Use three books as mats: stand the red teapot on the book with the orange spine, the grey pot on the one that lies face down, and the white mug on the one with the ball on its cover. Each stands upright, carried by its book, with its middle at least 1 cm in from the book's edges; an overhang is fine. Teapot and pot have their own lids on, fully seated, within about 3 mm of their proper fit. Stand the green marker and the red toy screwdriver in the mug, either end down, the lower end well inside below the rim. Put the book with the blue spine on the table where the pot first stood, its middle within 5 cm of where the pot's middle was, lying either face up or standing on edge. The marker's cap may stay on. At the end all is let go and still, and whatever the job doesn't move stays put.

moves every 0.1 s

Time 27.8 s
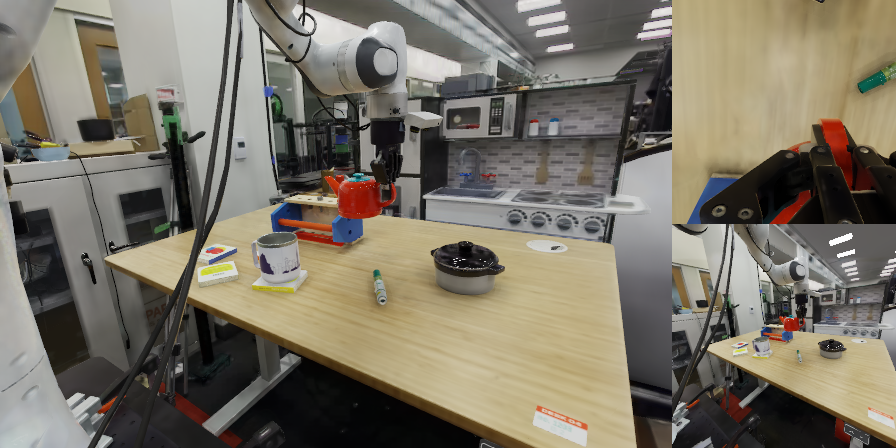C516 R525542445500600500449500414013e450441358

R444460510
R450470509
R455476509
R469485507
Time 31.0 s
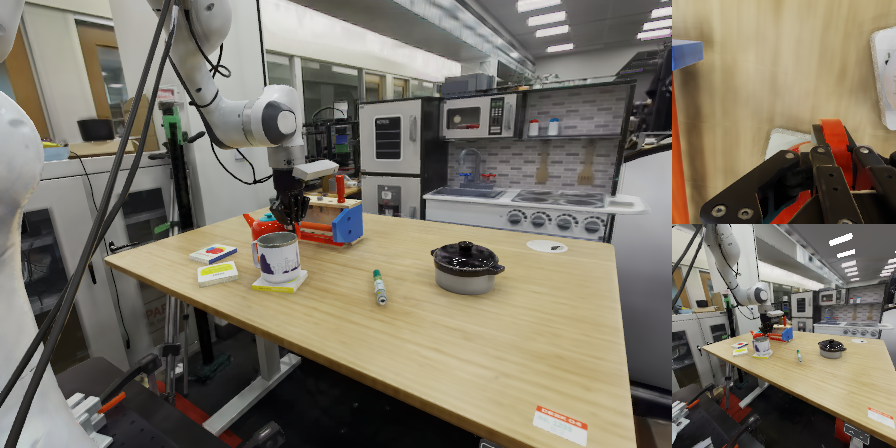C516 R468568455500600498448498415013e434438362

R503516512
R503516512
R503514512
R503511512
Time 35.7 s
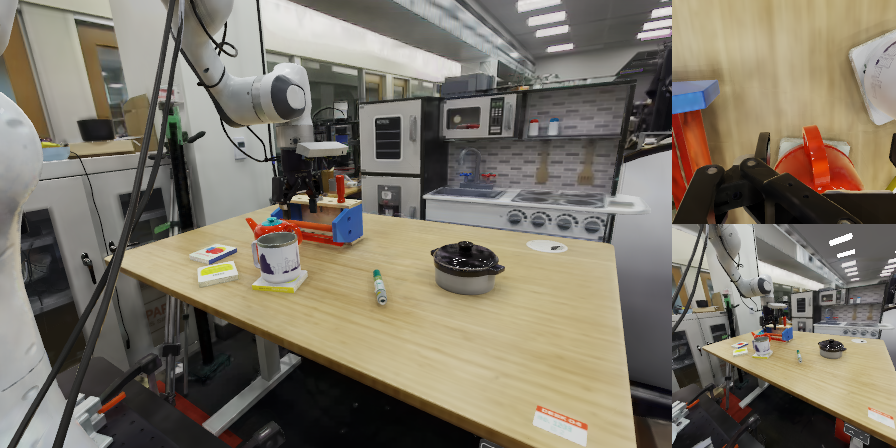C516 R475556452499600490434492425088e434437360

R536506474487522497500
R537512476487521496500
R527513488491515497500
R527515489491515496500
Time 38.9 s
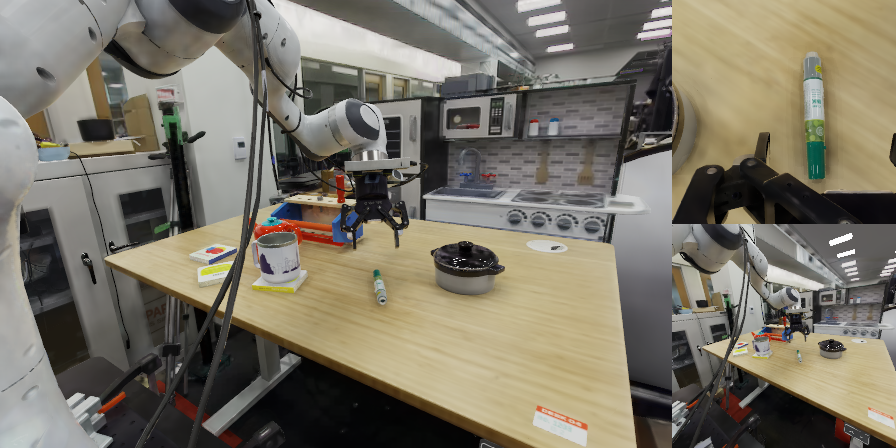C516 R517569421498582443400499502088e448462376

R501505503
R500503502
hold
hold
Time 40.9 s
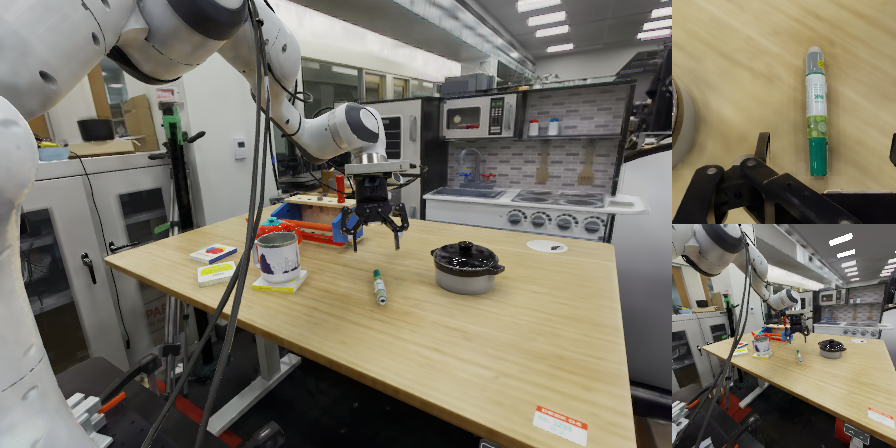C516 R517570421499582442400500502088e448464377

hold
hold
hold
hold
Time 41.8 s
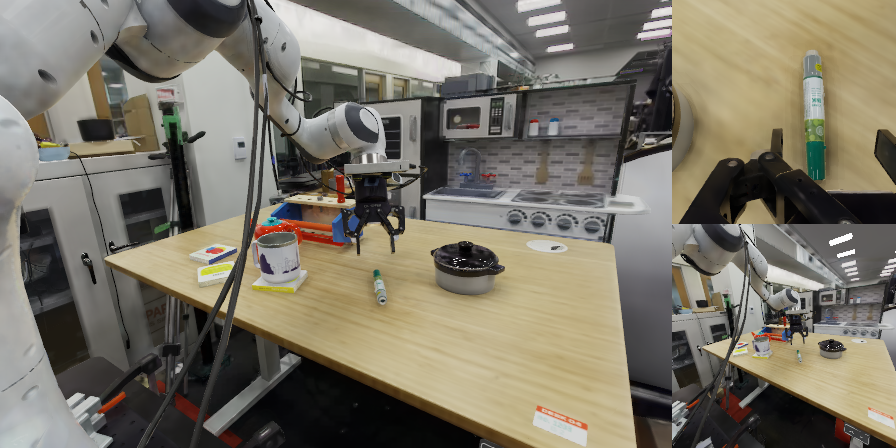C516 R516571420498582442400499502063e448463377

R503539503501500500475
R503539504501500499490
R503535505
R503529506
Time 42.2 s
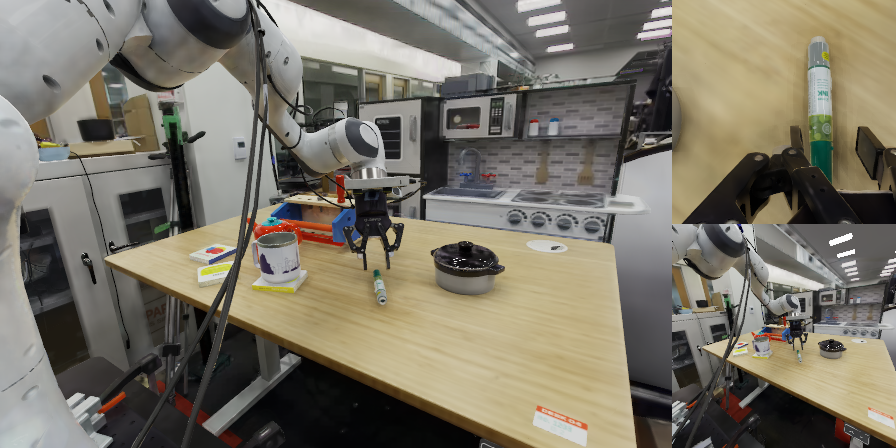C516 R517579419500581442400500500046e448466378

R502524507
R502518508
R502514508
R503512508
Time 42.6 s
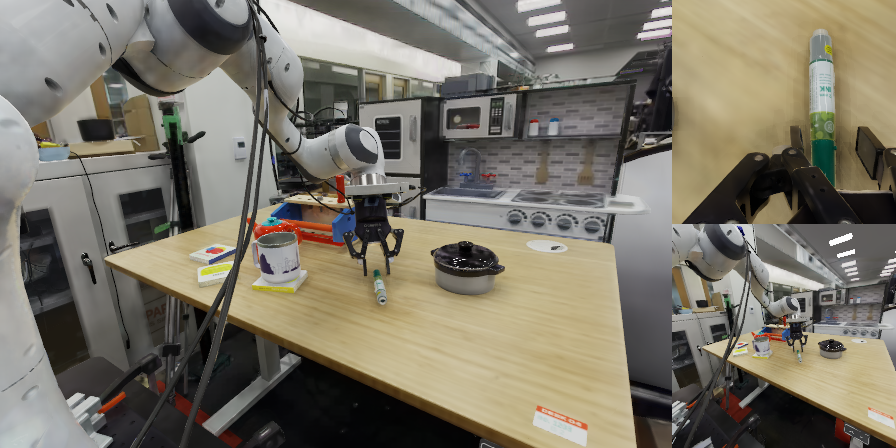C516 R516581419500581442400500500046e448468379

R503511508501503500500
R503511508501503500500
R503511508501503500500
R502511507501503500460
R502508506501502500460
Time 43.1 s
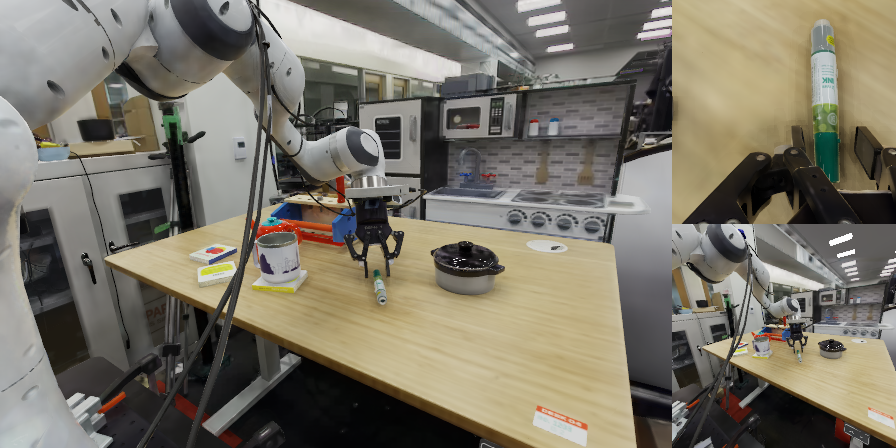C516 R517583421500582442400500501036e449469379

R501505503501502500460
R500501502501501501471
R499498501501500501481
R499499500500500500482
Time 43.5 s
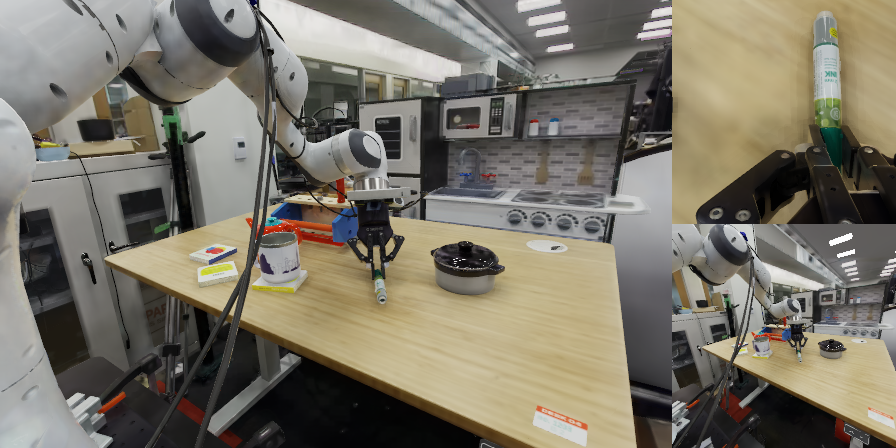C516 R518584421499582443400500502018e450471379

R499499499500500500482
R498499499
R498499499
R498499499
R498499499
R498490499
R498481499
R498469499
R498458498
R499462498
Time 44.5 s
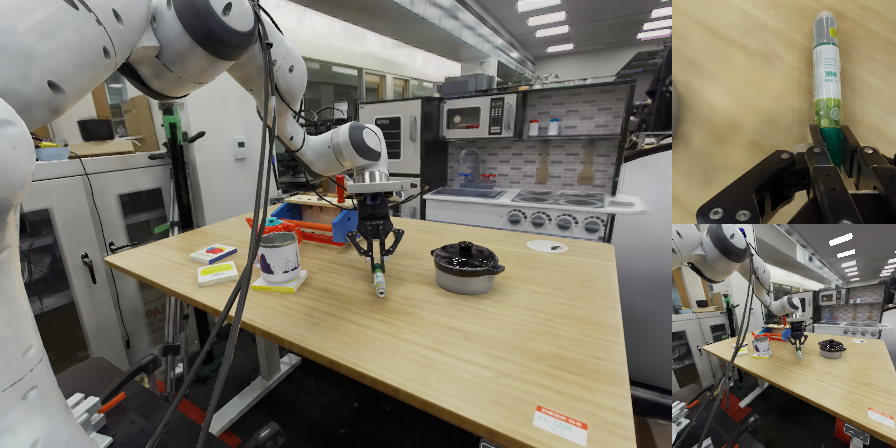C516 R517579422498582443400500503018e450469378

R499471497
R499483495
R499491493
R499495492498498500490
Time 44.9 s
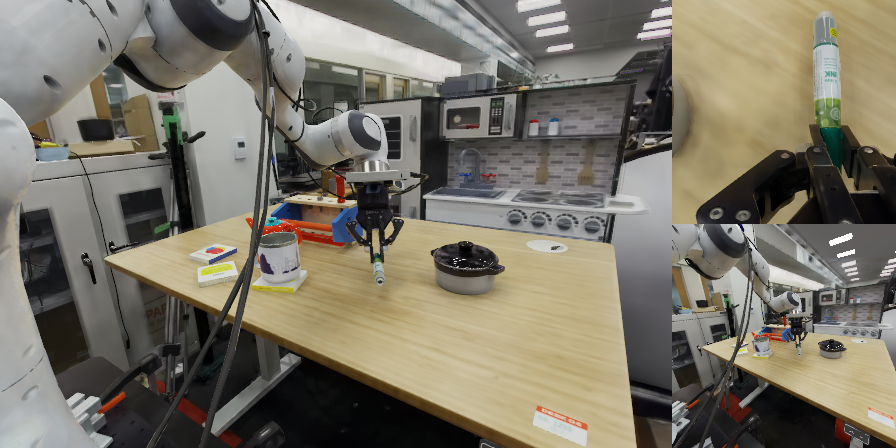C516 R517575423497583444400500504018e449466378

R500494493498498500490
R501493495
R501493496
R502494497
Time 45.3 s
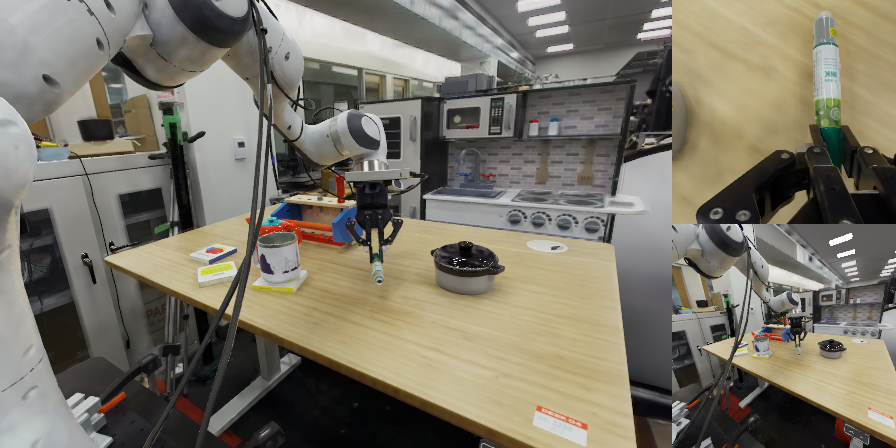C516 R517574422498582443400500503018e449466377

R502497498
R502499499
hold
R501502500
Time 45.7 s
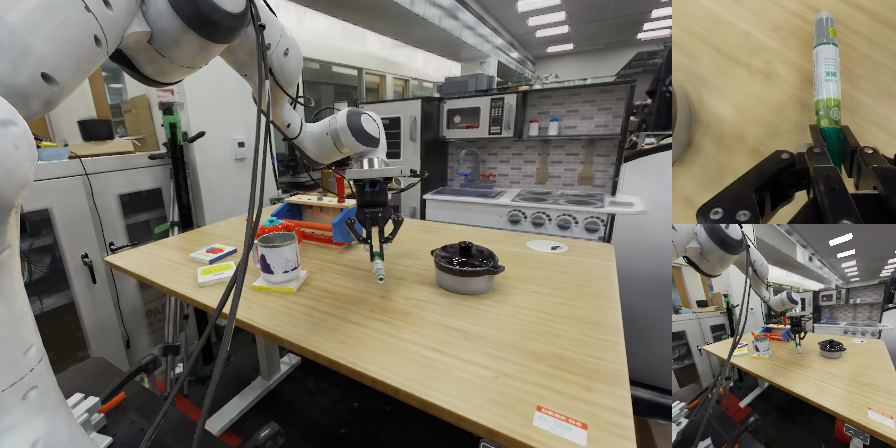C516 R517573421498582443400500502018e448464377

R501502501
R501502501
R501502502
R501502502
R501502502
R501502502
R501502502
R501502502
R501502502
R501502502
R501502502
R501502501
R501502501
R495496503503498502490
R488490505506497504490
R474478508512494507490
R461466508517493511490
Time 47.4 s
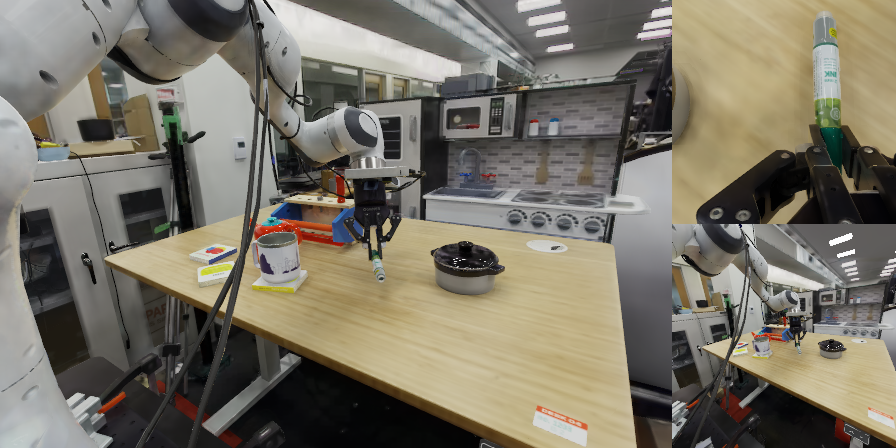C516 R516572424500584446400497497018e447462376

R449456507521492513490
R440450504524492515490
R436449502525491516490
R434451500525491515490
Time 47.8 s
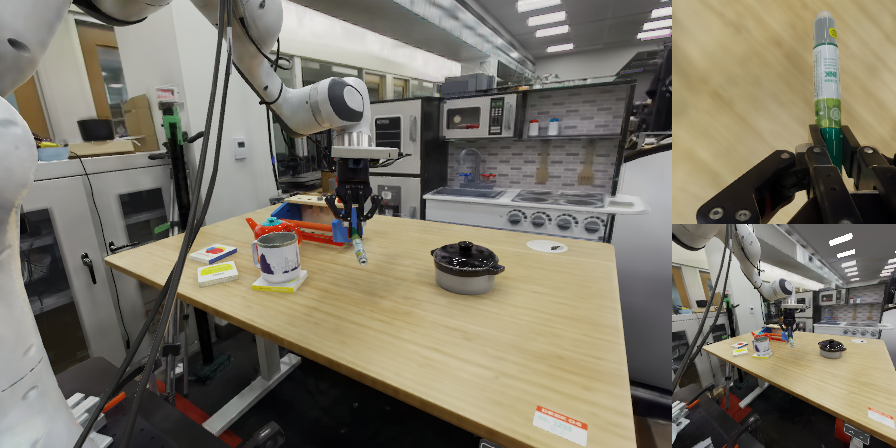C516 R504560429495593464402488483018e443446366

R435453500525491514490
R437456500525490514490
R439457501526490513490
R441457501526490512490
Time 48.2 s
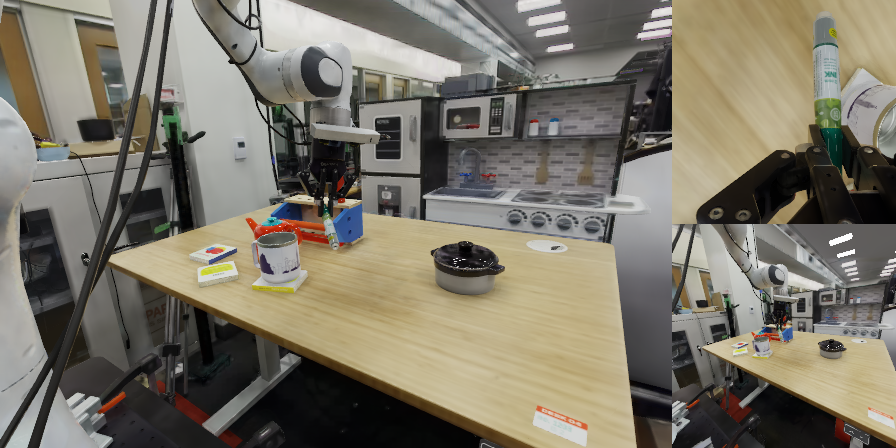C516 R488548433487598485407483467018e436432352

R442456501526490510490
R443455501526491510490
R443455501526491509490
R445456501526491508490
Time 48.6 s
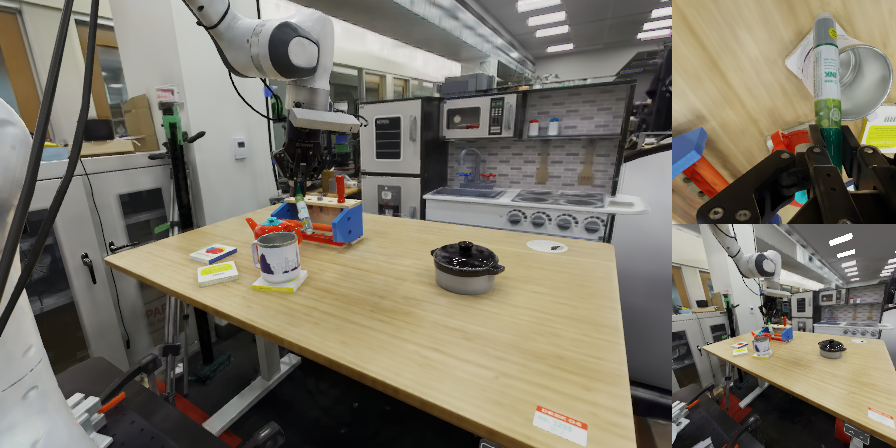C516 R474536437480598506414485452018e430423338

R447459501527491506490
R448462501527491506490
R453479499525492505490
R459495497523493504490
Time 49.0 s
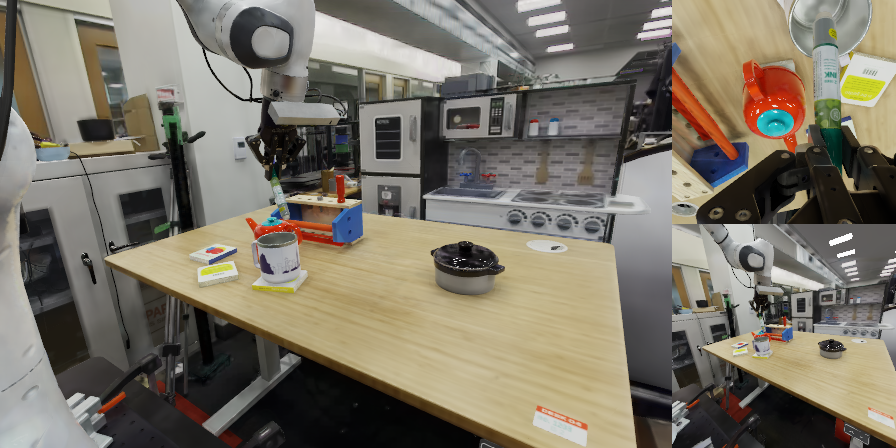C516 R460527440473592527421495439018e425419327

R473513494516496503490
R484525492509499502490
R493531491505501502490
R498534492503502502490
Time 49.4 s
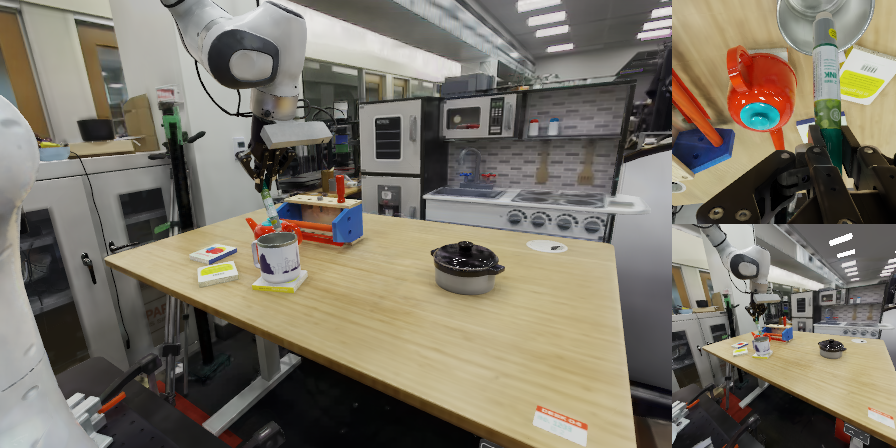C516 R456534438471589534424500435018e424419325

R501538494503503502490
R503539495502503502490
R503530497502503502490
R503526497501503502490
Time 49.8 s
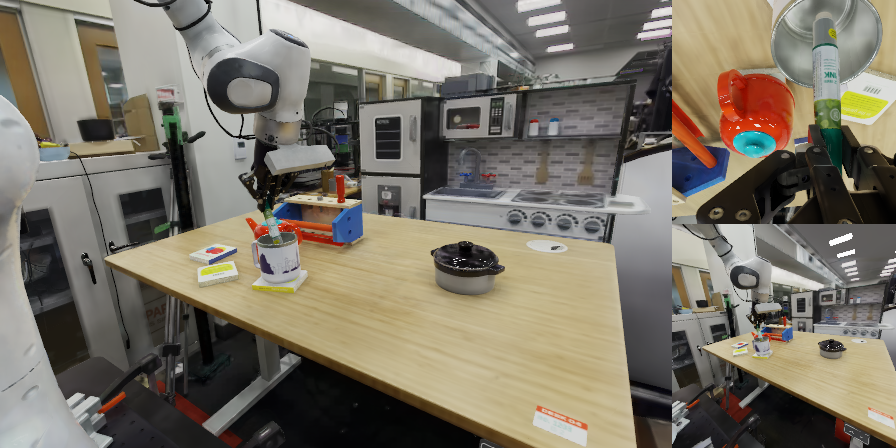C516 R457544436471589534424500435018e426420330

R503521498502504502490
R503518498502504502490
R503516498502504502490
R502513498502503501490
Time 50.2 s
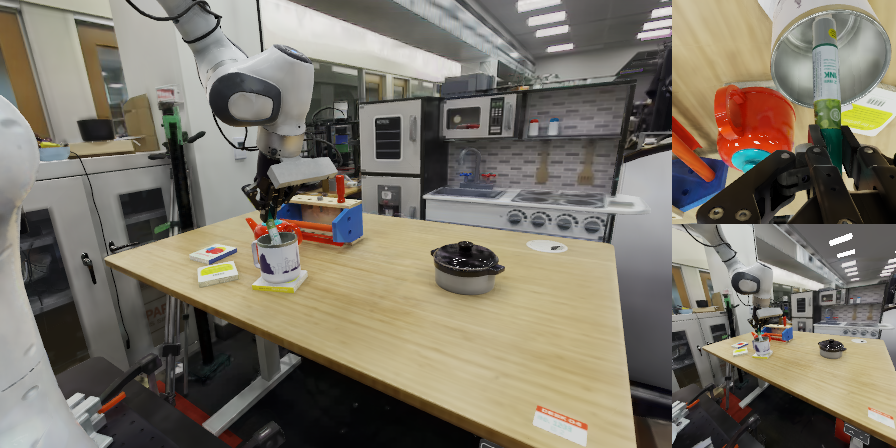C516 R457550435471589534424500435018e427421333

R502511498502503501490
R502510498502503501490
R501510498502504502490
R501510498502504502490
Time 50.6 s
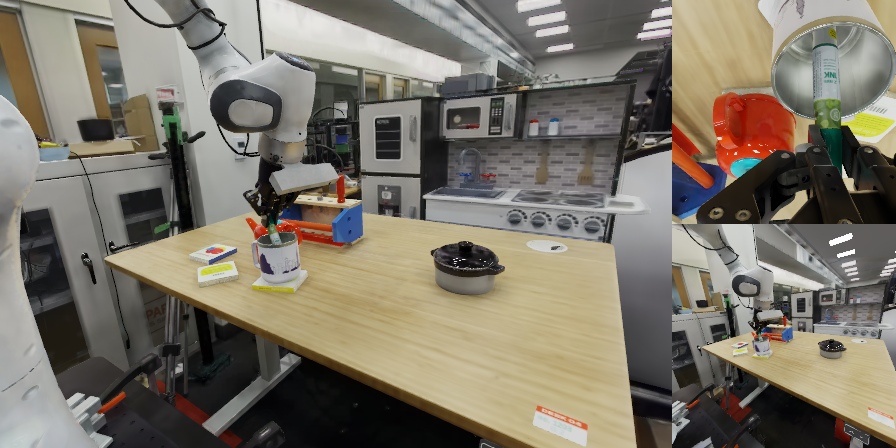C516 R458552435471589534424500435018e427422335

R502511497502504502490
R502508498502504501490
R502505498501504501490
R501503498501503501490
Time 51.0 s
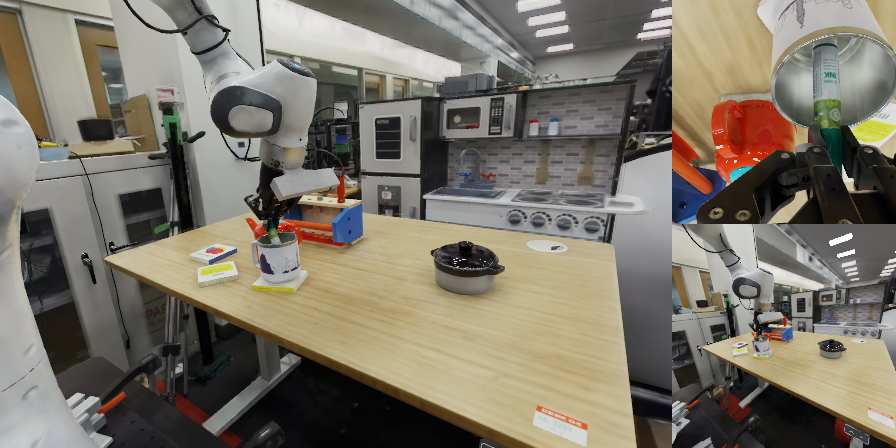C516 R458555435471589535424500435018e428422337

R500501499502503501490
R500501499502503501490
R500501499502503501490
R500501498501503501490
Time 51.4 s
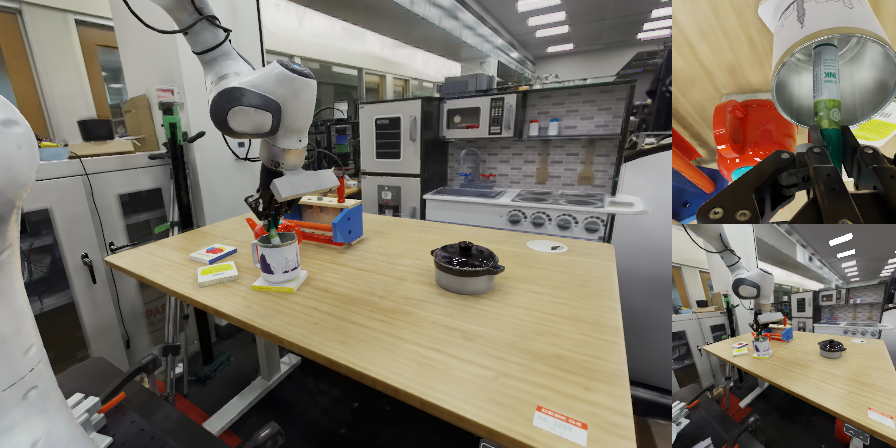C516 R458555435471589536423500436018e428422337

R500500498
hold
hold
hold
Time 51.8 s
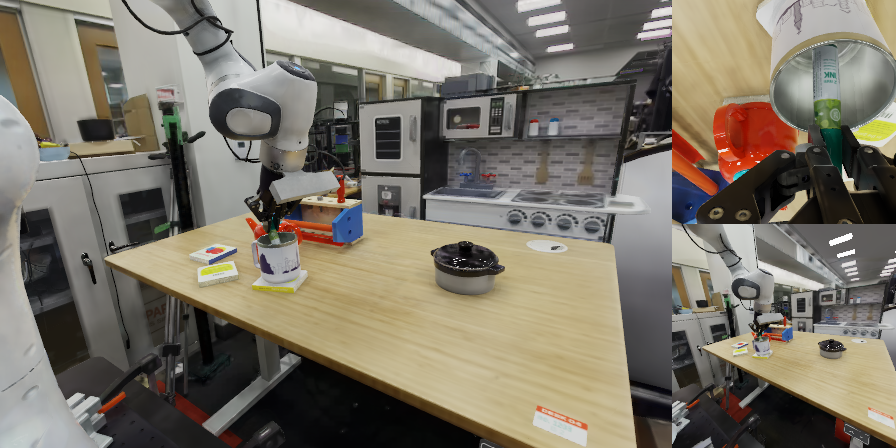C516 R458555434471588536422500437018e428422337

hold
hold
hold
hold
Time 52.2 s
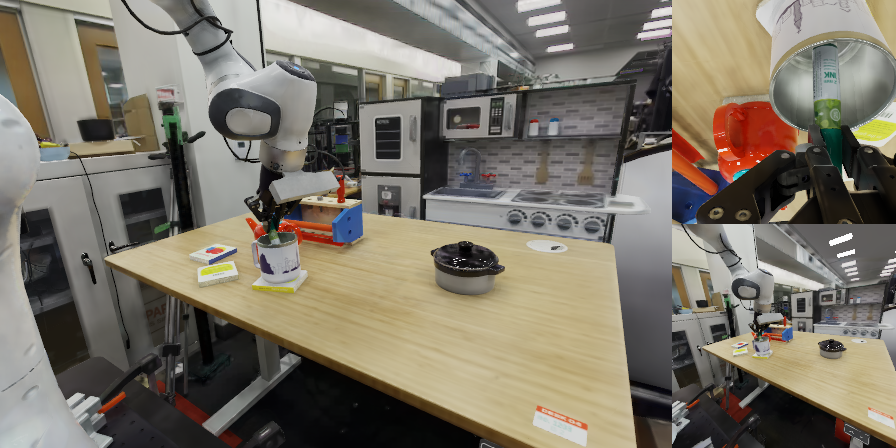C516 R458555435471588536422500437018e428422337

hold
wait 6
R499499500500500500531
R499499499500500500531
R499500499500500500531
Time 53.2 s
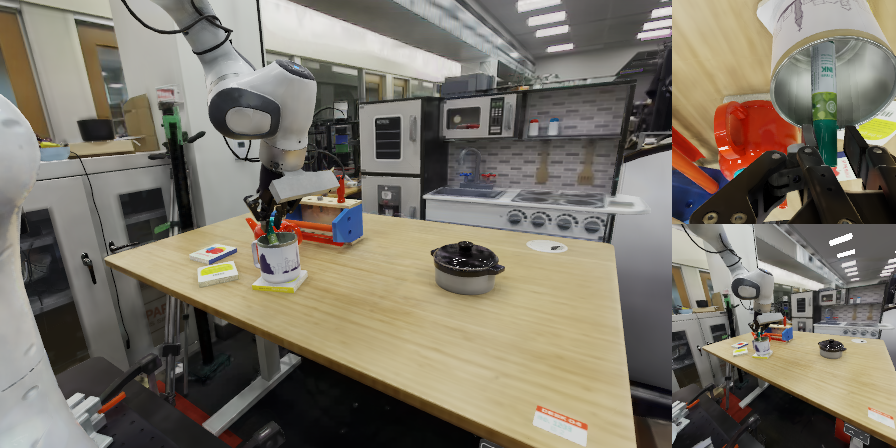C516 R458555435471588537422500437034e428422336

R499500499500500500520
R500500499500500500509
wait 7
R501492499
R502483498
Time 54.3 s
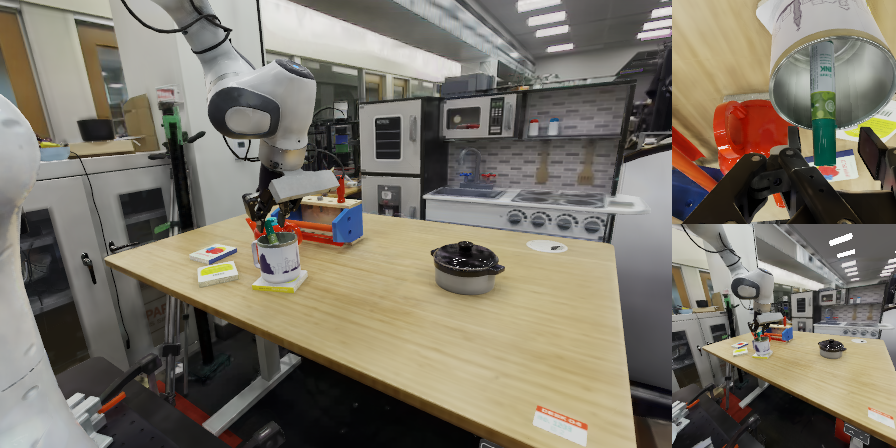C516 R458554435471588537422501437049e427422335

R505465498499500500539
R506451497497500499539
R513454508494500498538
R519462520492501497526
